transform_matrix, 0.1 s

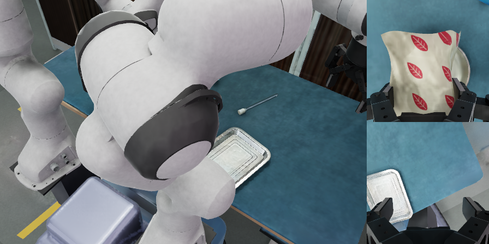R 338 -469 399, 0 -1 -100, -49 -87 0, 85. L 438 153 104, 0 0 -100, -99 11 0, 61. Camera -306 -473 909, 55 38 -75, 57 -82 0
right matrix: 0.870 -0.492 -0.001 0.338 -0.492 -0.870 -0.005 -0.469 0.002 0.005 -1.000 0.399; gripper: 0.085
left matrix: -0.111 -0.994 0.001 0.438 -0.994 0.111 -0.003 0.153 0.003 -0.001 -1.000 0.104; gripper: 0.061

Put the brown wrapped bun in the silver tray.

right matrix: 0.870 -0.492 -0.002 0.338 -0.492 -0.870 -0.006 -0.469 0.001 0.006 -1.000 0.399
left matrix: -0.032 -0.999 0.001 0.429 -0.999 0.032 -0.003 0.129 0.003 -0.001 -1.000 0.105; gripper: 0.021
